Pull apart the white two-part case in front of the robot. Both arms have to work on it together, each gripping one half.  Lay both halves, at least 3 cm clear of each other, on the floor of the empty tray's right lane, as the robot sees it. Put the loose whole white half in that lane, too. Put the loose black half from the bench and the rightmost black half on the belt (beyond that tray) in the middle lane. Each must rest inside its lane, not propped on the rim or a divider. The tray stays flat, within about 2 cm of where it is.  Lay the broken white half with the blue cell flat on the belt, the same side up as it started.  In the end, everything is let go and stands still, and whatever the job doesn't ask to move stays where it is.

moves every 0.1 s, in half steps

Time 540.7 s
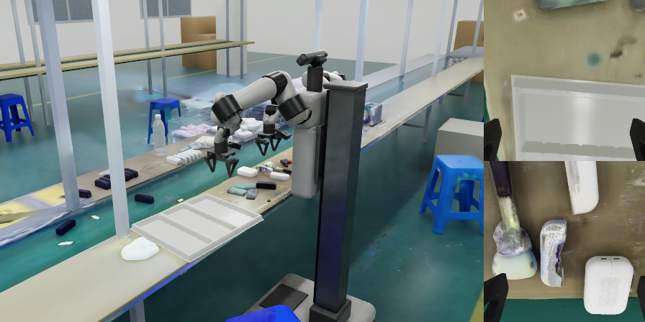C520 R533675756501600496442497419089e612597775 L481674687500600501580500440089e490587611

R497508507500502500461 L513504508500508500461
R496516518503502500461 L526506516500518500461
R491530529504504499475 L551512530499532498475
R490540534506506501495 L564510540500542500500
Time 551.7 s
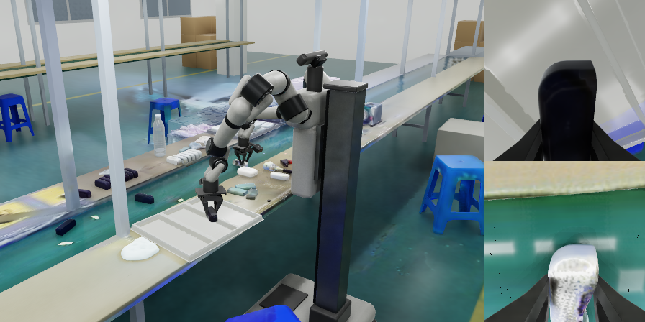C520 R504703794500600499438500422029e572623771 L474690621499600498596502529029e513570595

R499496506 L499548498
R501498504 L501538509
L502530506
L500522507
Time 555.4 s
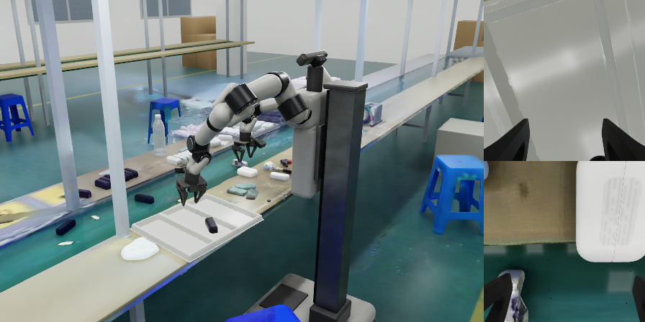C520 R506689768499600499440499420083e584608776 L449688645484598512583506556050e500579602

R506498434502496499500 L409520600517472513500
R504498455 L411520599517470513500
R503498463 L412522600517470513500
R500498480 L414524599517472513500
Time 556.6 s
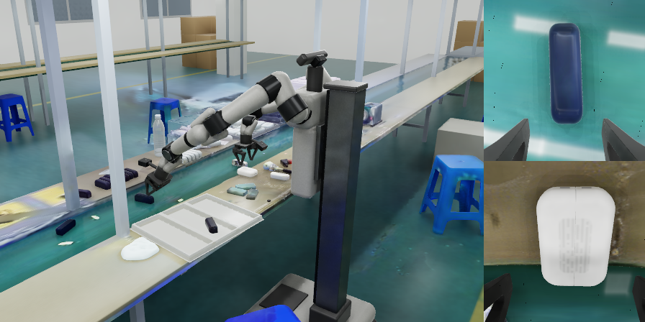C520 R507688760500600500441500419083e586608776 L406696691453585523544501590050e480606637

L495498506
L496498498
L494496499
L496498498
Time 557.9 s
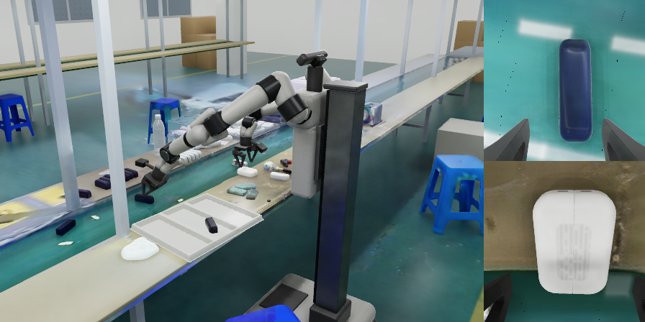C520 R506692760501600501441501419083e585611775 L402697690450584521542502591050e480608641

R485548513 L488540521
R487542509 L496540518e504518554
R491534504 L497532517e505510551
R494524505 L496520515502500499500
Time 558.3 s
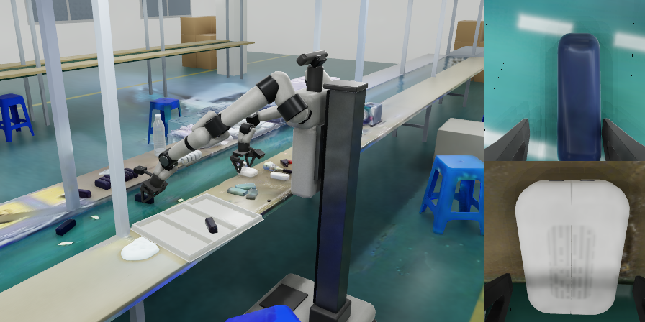C520 R504699761500600500441501419083e582616774 L400705691452585520541502591050e480611650

R494520509 L490506520
R497512507 L498506514
R500506503 L502506506
R500502503 L504504505
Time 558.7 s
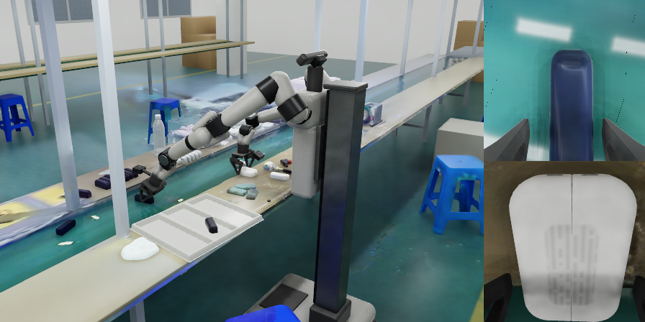C520 R503700761500600500441501419083e581617773 L399705693451585521541501591050e481612653

R501502504 L504502505
R500502503 L504502505
R501502504 L504502505
R501504504
R501502504
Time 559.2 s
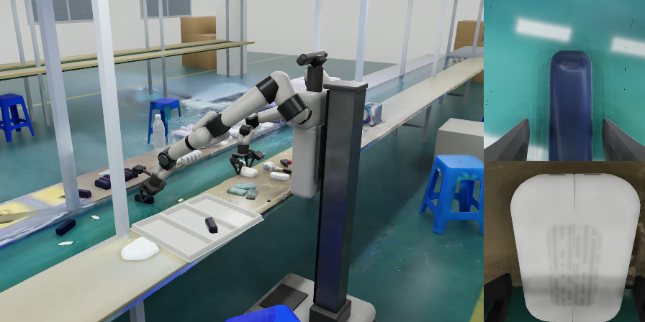C520 R503701762500600500441501419083e581617773 L398705693451585521541501591050e481612653

hold
hold
hold
R500500500500500500460 L502502499500500500460
R500500500500500500460 L500500500500500500460
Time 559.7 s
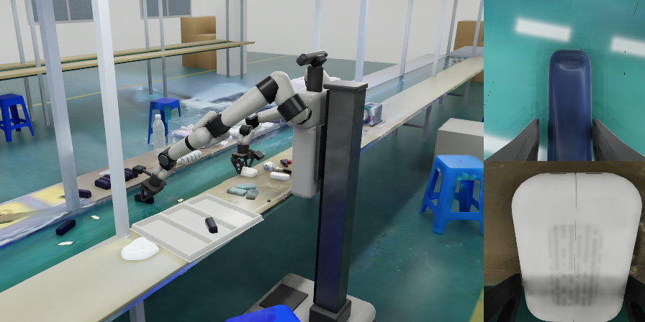C520 R503701762500600500441500419065e581617773 L399705693451585521541501591031e481612653

R500500500500500500460 L500500500500500500464
R500500500500500500460 L499500498500500500474
R500500500500500500460 L499500498500500500474
R500500500500500500460 L500500500500500500474
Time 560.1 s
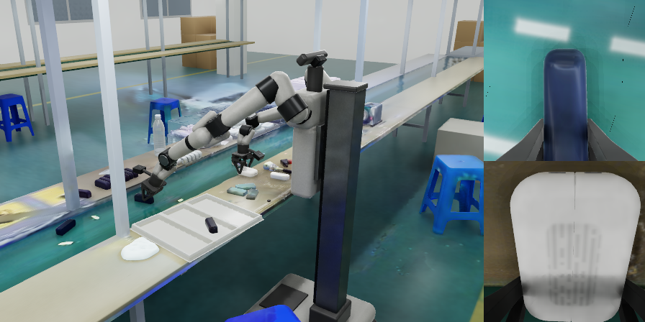C520 R503701762500600500441500419059e581617774 L399705694451585521541501591027e481612653

R500486500 L500484500
R500472500 L499470498
R498446494 L499444496
R493424497 L490418490
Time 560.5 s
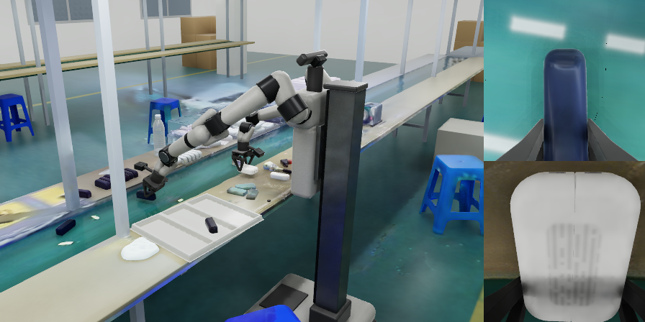C520 R503695761501600499441500419059e580614774 L401700695453585523542499591027e480608648

R472418476498498497490 L498414480498502504490
R460424458494500492490 L510424466498508504490
R442434433492498489490 L538456436497518502490e511428423
R435442424491498487490 L553476413497526502490e521426413
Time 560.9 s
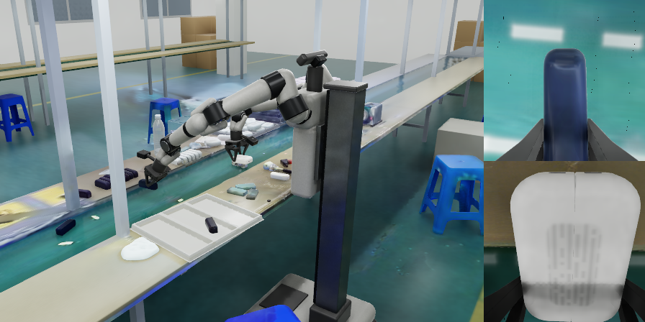C520 R496681752507600494442499419059e573609773 L407689689455585527552501585027e481596635

R443454435493500487490 L569484401500532500490
R454462447496500491490e435462475 L572480398501536502490
R471476467497500492490e452454481 L574478394500538503490
R475476479 L576484393500538503490
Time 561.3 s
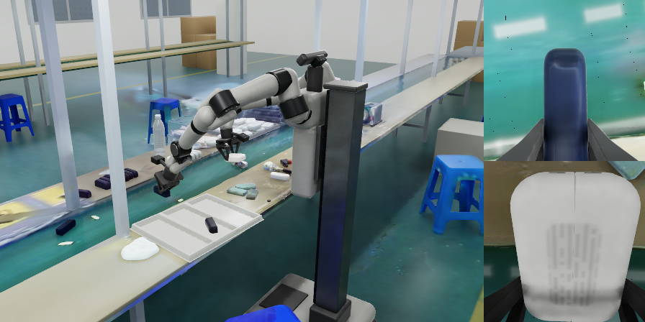C520 R488676742514598491443501418059e561604769 L424687670465585539574500567027e489584617

R483480490 L581486397500540503490
R494492495 L582486399501540502490
Re490468493 L579486404501538502490
Re487462492 L575486406500534503490
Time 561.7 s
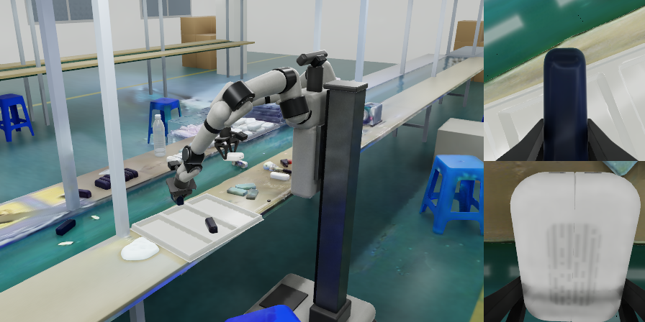C520 R488676741515598490442501418059e560601768 L442686651478585547591500542027e500576605

R496490501 L557506432501526502490
R493488500 L541524451501518502490
L520540476500510500490
R504502499 L514552482
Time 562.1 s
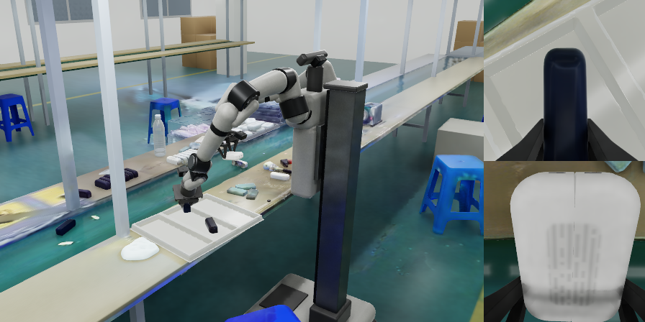C520 R487674742514599490442500419059e559599767 L449691643483585550595501531027e503576602

Re491476491 L507546493
Re491476491 L504536502
R494496502 L494524499
L492518499
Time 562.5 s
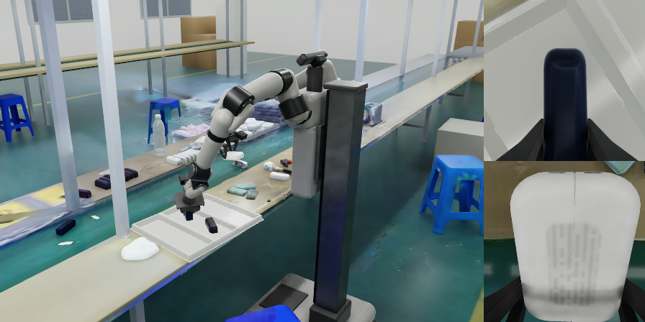C520 R487674741514599491442501419059e558596766 L450698643485585550595499530027e499580604

L494508499
L494502499
L493498500
L493498500
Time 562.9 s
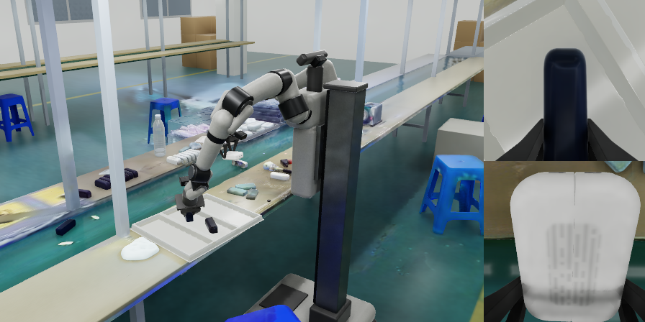C520 R486674742514599491442500419059e558596766 L450699643485585550595499530027e499581604

L493498500
L494498499
L497498500
hold
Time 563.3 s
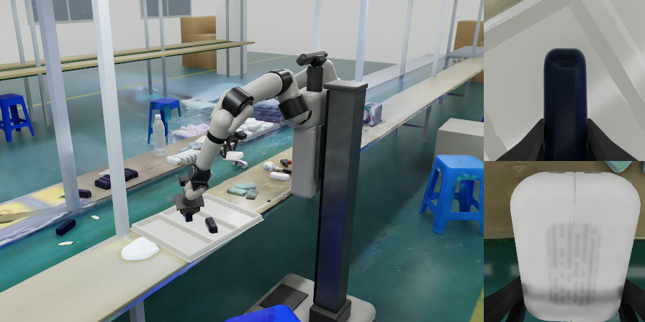C520 R487674742514599490442500419059e558596766 L450698643484585550595500530027e499581604

hold
hold
L500500500500500500524
L500500500500500500524
L500500500500500500521
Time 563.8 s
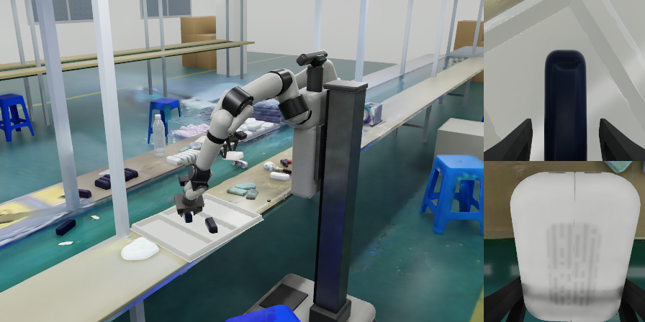C520 R487674742514599490442500419059e558596766 L450698643484585550595500530047e499581604

hold
hold
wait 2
L504488492
L505476484
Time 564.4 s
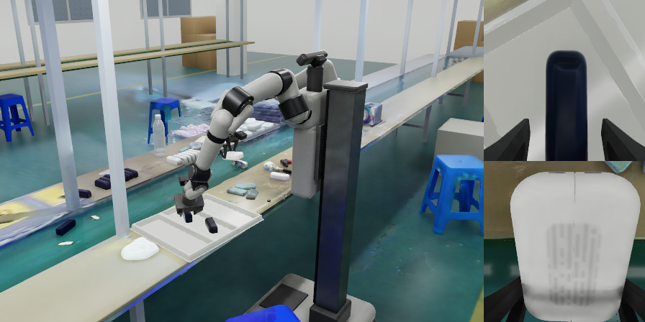C520 R487674742514599490442500419059e558596766 L449697642483585550595501531049e500580604

L512454472
L517442465500504500500
L531452485497514502500
L540466508494522505500
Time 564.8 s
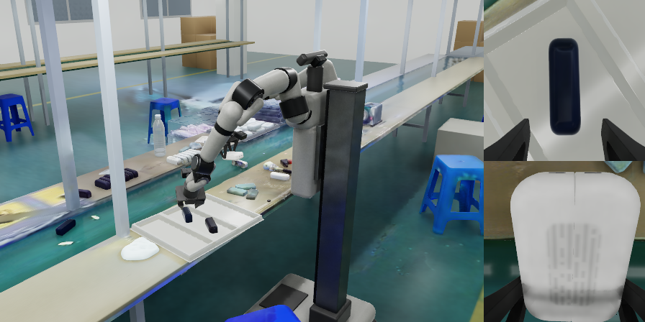C520 R487674742514599490442500419059e558596766 L453688638484585550597503526049e507573600

L562490549492536506500
L570502573491546509500
L580512587491552511500
L586514598489556513500
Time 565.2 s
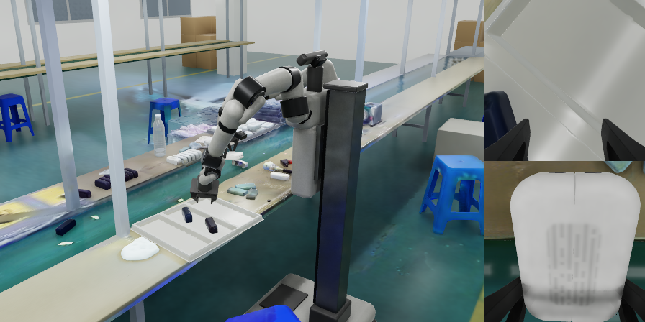C520 R487674742514599490442500419059e558596766 L468689652494588547599510493049e507572601

L588514602489558513500
L588514602488560514500
L588514602488560514500e459522529
L591514602489560513500e454530536
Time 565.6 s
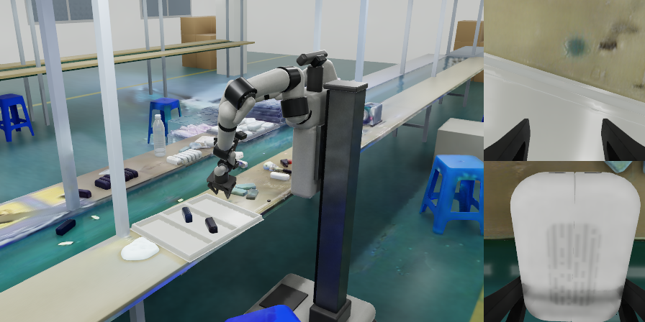C520 R487674742514599490442500419059e558596766 L484691673502591541586519453049e500575608

L594518595490558510500
L602524587485558511500
L602518597485560511500
L603516601487562509500
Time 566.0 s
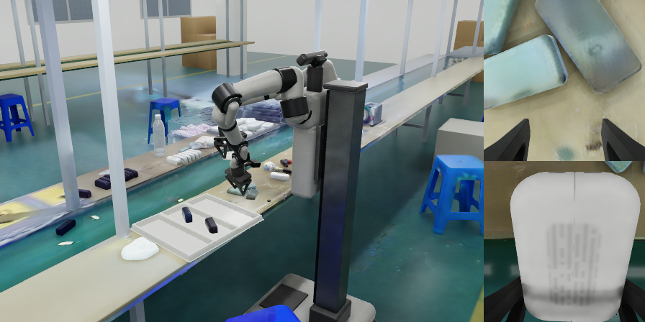C520 R487674742514599490442500419059e558596766 L502695692508595530560520422049e489582623

L597512600488562511500e456548613
L597506603488562511500e467548622
L600498601488562511500
L597494597487562512500
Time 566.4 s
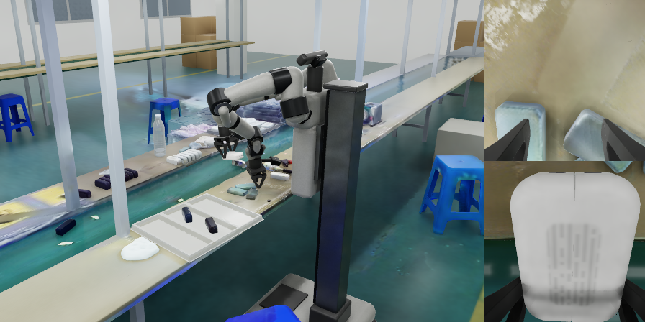C520 R487674742514599490442500419059e558596766 L521696712511598517521515403049e484589648

L584484600489562515500
L578474604490562517500
L577468597489558515500
L576466591489556513500
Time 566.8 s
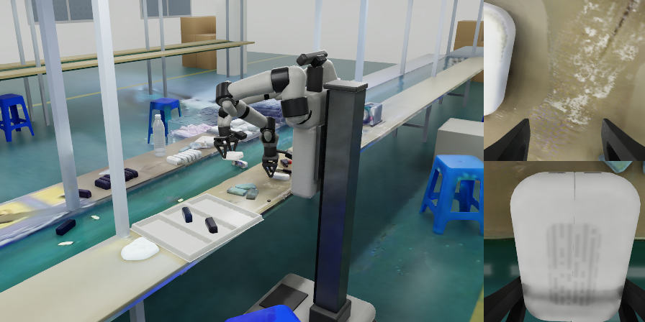C520 R487674742514599490442500419059e558596766 L537691732506600506479507402049e489588673

L557472572491544511500
L541478557494534512500
L529486536496524508500e523502535
L519490526496518505500e515506524
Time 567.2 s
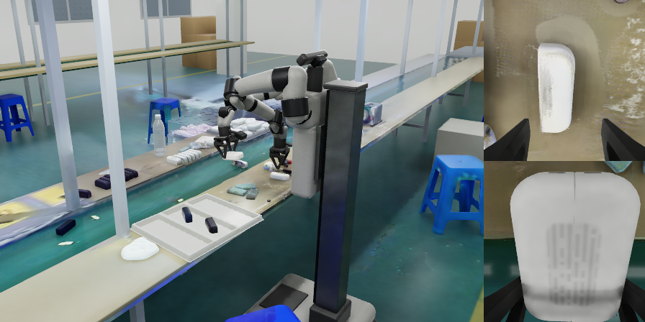C520 R487674742514599490442500419059e558596766 L546687742502600502458502409049e496586685

L507496513498508504500
hold
hold
hold
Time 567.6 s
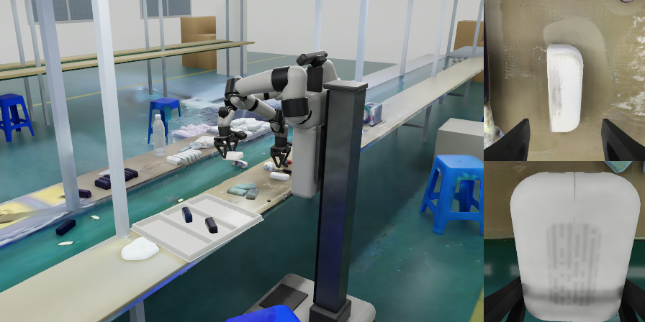C520 R487674742514599490442500419059e558596766 L546686744501600501456502410049e497586686

L496500498
hold
hold
hold
L498516501
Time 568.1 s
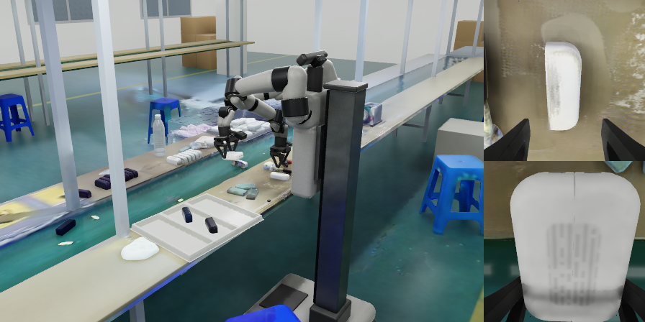C520 R487674742514599490442500419059e558596766 L546687744500600501456501410049e497587686

L498532501
L498550501
L501554504
L505546506
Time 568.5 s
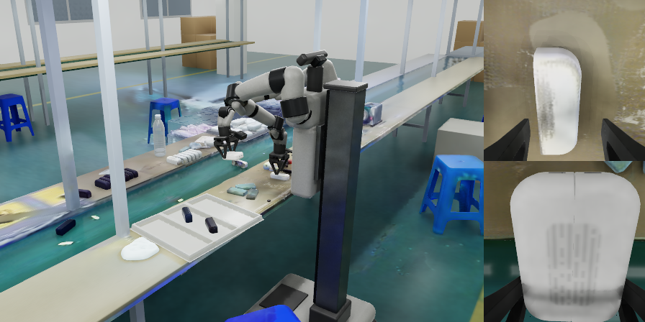C520 R487674742514599490442500419059e558596766 L545696743499600500457499410049e498593688

L506536505
L508526504
L505520504
L504510502
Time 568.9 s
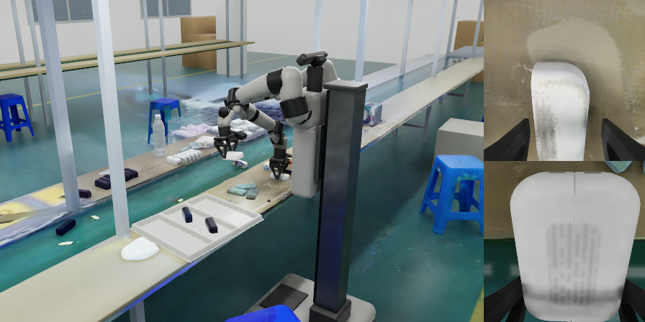C520 R487674742514599490442500419059e558596766 L545701744499600500457499410049e498596689

L502504503
hold
hold
hold
hold
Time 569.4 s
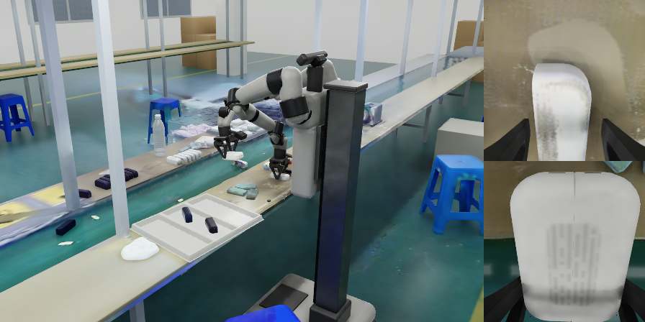C520 R487674742514599490442500419059e558596766 L545701744500600500456500410049e499597689

hold
hold
hold
L500500500500502500460
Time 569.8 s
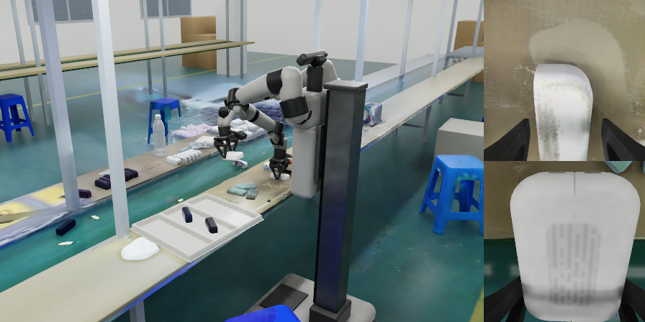C520 R487674742514599490442500419059e558596766 L545701744500600501456500410042e499597689

L500500500500502500460
L500500500500500500465
L497500500500500500472
L497500500500500500472
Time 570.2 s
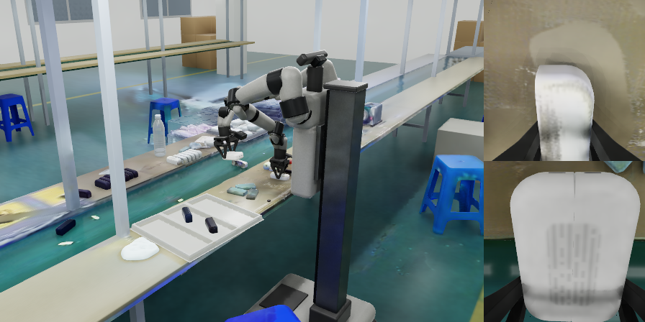C520 R487674742514599490442500419059e558596766 L546701744500600501456501410029e498596689

L498500501500500500472
L500484500
L499470498
L496444495
L493430493
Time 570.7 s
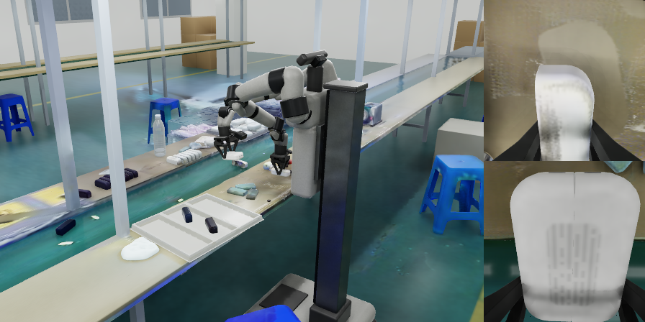C520 R487674742514599490442500419059e558596766 L546694744501600502455502411029e497592687

L473442470497496502490
L458462449497494502490
L437484417497490502490
L423494400498488501490
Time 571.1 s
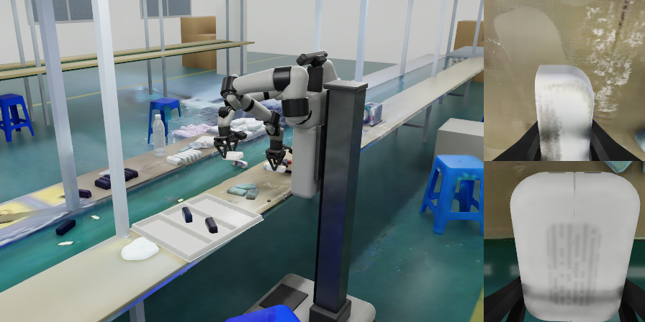C520 R487674742514599490442500419059e558596766 L538688732500600500458500409029e493583677

L416496390498488501490
L415492396501490502490
L418490397503490500490e484458386
L419492395500488500490e492462380
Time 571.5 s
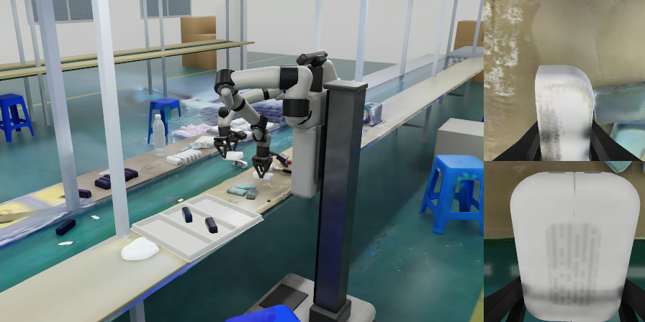C520 R487674742514599490442500419059e558596766 L522688710500600500463500407029e489574657

L418492394500488500490
L419492395501488502490
L421490397503488500490
L420490400503490500490e533480378
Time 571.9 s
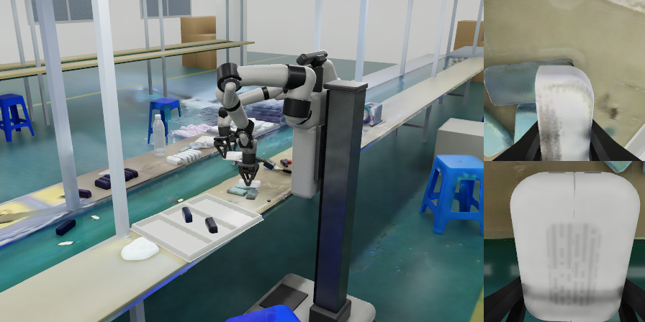C520 R487674742514599490442500419059e558596766 L508687688501600500468500405029e492567636

L416492398502490503490e539490376
L412496391500486503490
L422498389498486501490
L421492401502488503490e547500419
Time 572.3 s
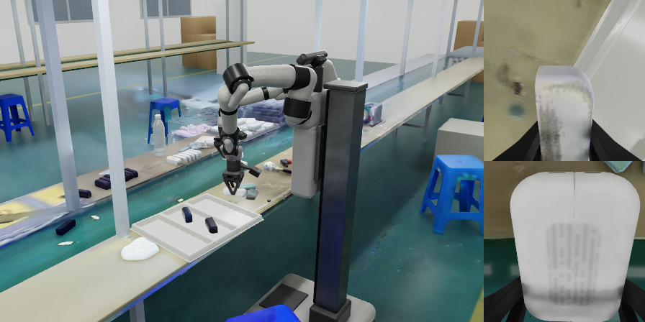C520 R487674742514599490441500419059e558596766 L492687666501600499475499403029e499565617

L437508427502492503490e527516438
L455530441500490500490
L488546467
L496548488
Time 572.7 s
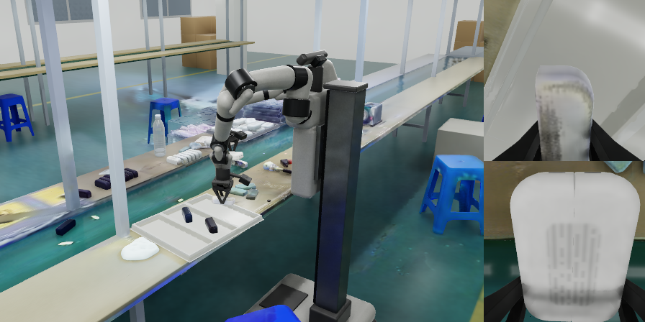C520 R487674742514599490441500419059e558596766 L484692655500600499480499402029e501569611

L501542502e479538495
L501534504e485538486
L504526495
L512522489
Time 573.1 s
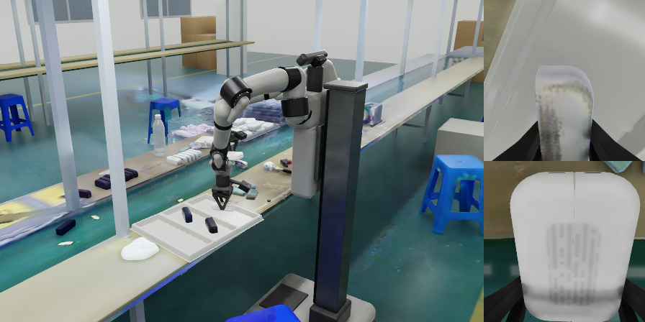C520 R487674742514599490441500419059e558596766 L484699656501600501479501402029e497574611

L502510496
L497504500
L494500502
L494500502
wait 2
L498500501501500502520
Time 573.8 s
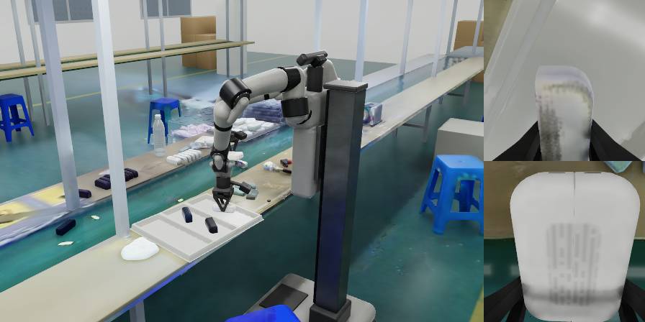C520 R487674742514599490441500419059e558596766 L484699656500600500479500402030e497575611

L498500501501500502520
L500500500500500500518
hold
hold
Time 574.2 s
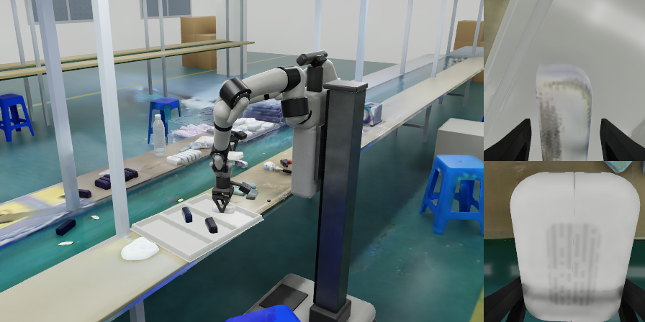C520 R487674742514599490441500419059e558596766 L484700656500600500479500402047e497575611

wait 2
L501484502
L501470502
L498446501
L497432502502500499500
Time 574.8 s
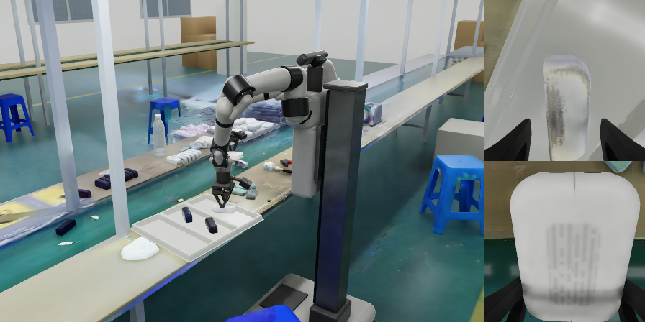C520 R487674742514599490441500419059e558596766 L484693656501600501478501402047e500572609

L496434522515500494500e539480465
L496442540526502488500e524492472
L503464562539504479500
L513482572548506470500
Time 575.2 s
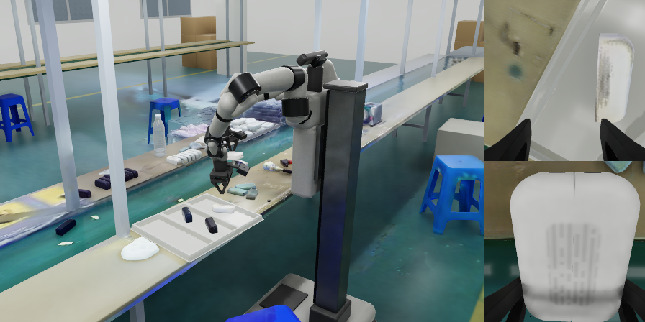C520 R487674742514599490441500419059e558596766 L484682667511597522477524406047e503570605

L504486584553506467500
L508484593555508467500
L511486593555508467500
L514488591554510466500
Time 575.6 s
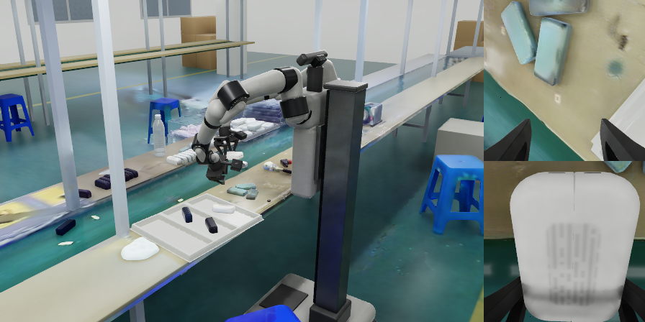C520 R487674742514599490441500419059e558596766 L484678686533575557483564425047e494579612

L513488589554510466500
L512488592555510467500
L515488593555510467500e478664479
L519494585556508462500e500710473
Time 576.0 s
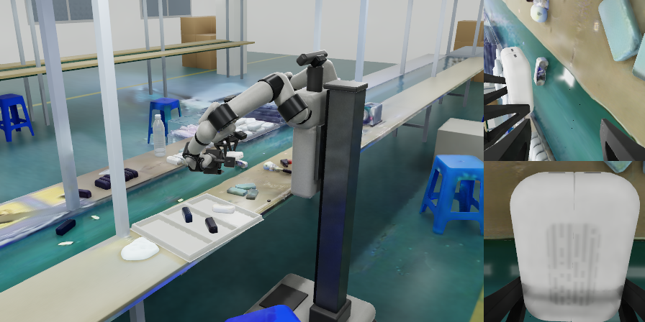C520 R487674742514599490441500419059e558596766 L482671706548543577491589456047e487600616

L529506575556508457500e530744493
L534508584559508455500e557764535
L548502591549508462500e561714557
L555510583532504472500e555644566
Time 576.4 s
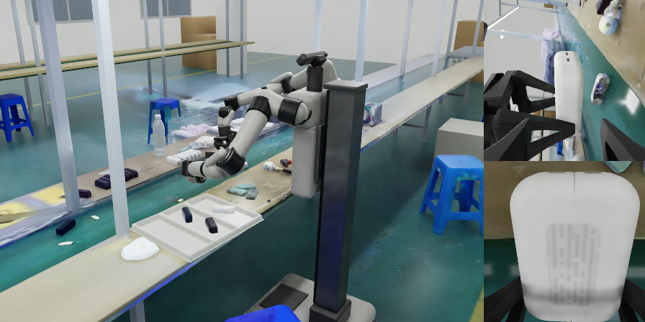C520 R487674742514599490441500419059e558596766 L487670721557505582511598487047e493636620

L549510561512504486500
L531496547
L516496533
L517498527e522532514
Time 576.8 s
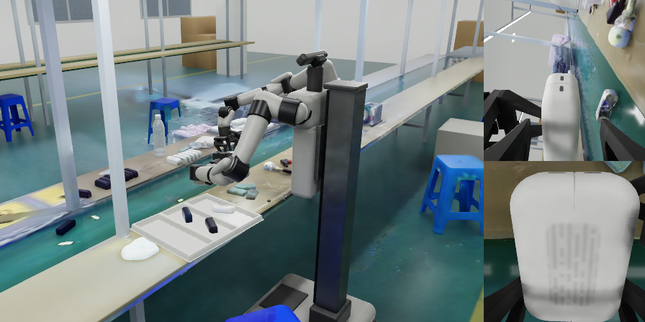C520 R487674742514599490441500419059e558596766 L493672730558501581514598489047e497644626

L515498521e527538513
L516496515
L516502508
L506496505
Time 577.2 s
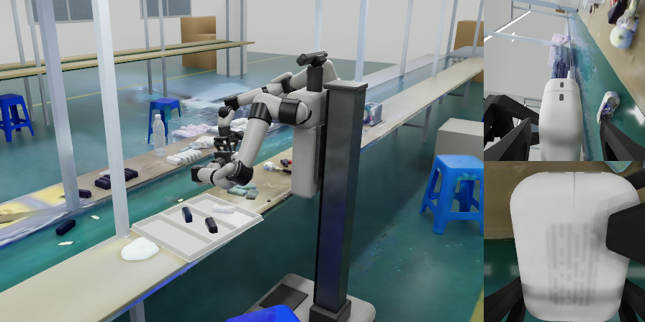C520 R487674742514599490441500419059e558596766 L495672732558500581515598489047e500649628

L504496502
L504498502
L504498502
hold
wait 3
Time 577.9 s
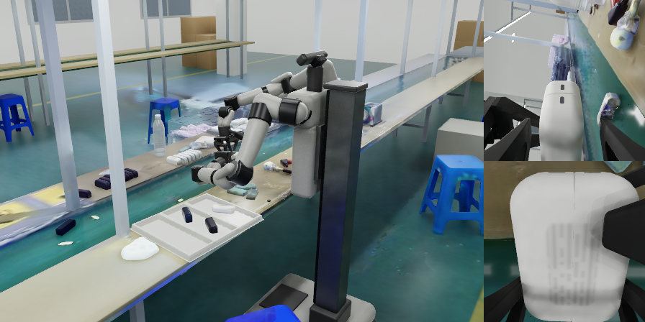C520 R487674742514599490441500419059e558596766 L495671732558500581515598489047e500649628

L501498502500500500460
L501496502500500500460
L498496501501500502467
L497498500500500503474e507508500
